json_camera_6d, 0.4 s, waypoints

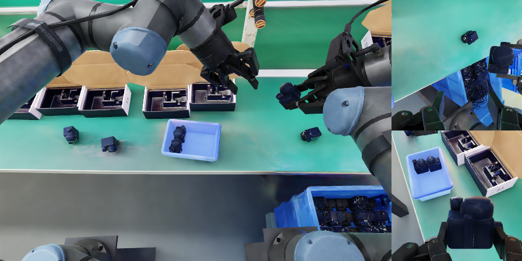R 254 -85 593, -54 17 82, 41 -80 43, 51. L 121 -108 565, 63 49 61, 73 -11 -67, 52. Camera 772, -6 -45 -89
{"right": {"position": [0.254, -0.085, 0.593], "rotation": [-0.732, -0.577, -0.364, 0.414, -0.800, 0.435], "gripper": 0.051}, "left": {"position": [0.121, -0.108, 0.565], "rotation": [0.259, -0.866, 0.427, 0.733, -0.111, -0.671], "gripper": 0.052}}

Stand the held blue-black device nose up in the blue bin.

{"right": {"position": [0.202, -0.090, 0.563], "rotation": [-0.717, -0.482, -0.503, 0.285, -0.862, 0.419], "gripper": 0.012}, "left": {"position": [0.158, -0.128, 0.537], "rotation": [0.284, -0.861, 0.422, 0.636, -0.160, -0.755], "gripper": 0.052}}
